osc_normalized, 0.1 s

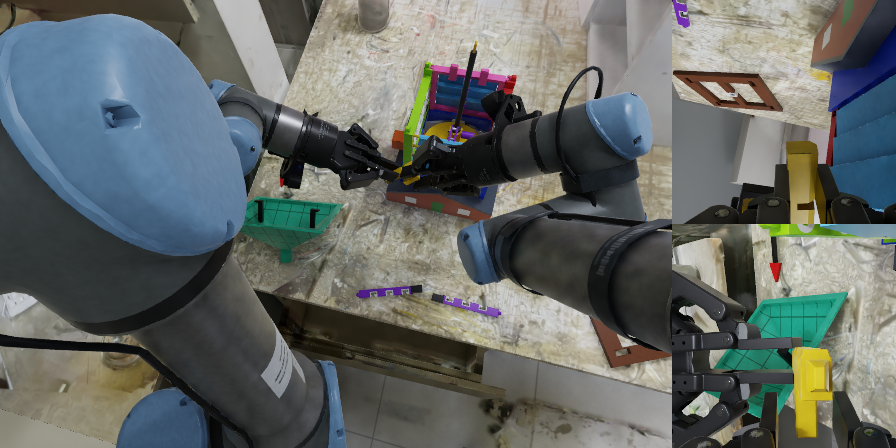R 451 45 239, 2 76 -64, -6 -64 -76, 30. L 469 89 218, 5 -86 -51, 97 16 -18, 15. Camera 91 7 885, 36 21 -91, 23 -96 -13

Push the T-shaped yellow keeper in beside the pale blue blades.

[0.002, 0.001, -0.005, 0.000, 0.000, 0.000, 0.33, 0.000, 0.000, 0.000, 0.000, 0.000, 0.000, 1.00]
